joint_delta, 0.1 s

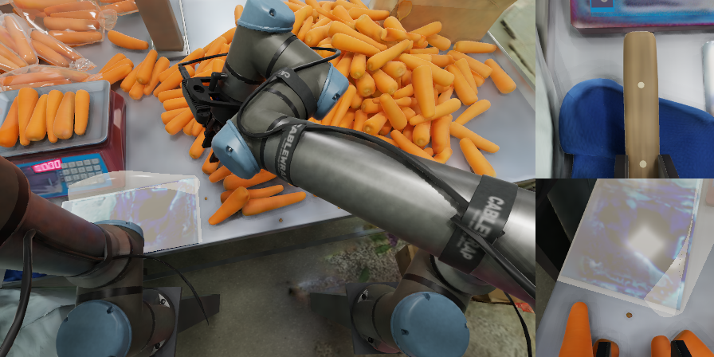R joints -40 -96 -107 -56 117 -64, 364 115 234, -23 45 -86, 89 45 -1, 40. L joints 9 -82 -142 -45 67 90, 191 657 82, 42 6 -91, 13 -99 0, 21. Camera 72 -5 747, 40 -2 -92, -2 -100 1

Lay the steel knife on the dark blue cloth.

R500500500500500500501 L494483494526508500479
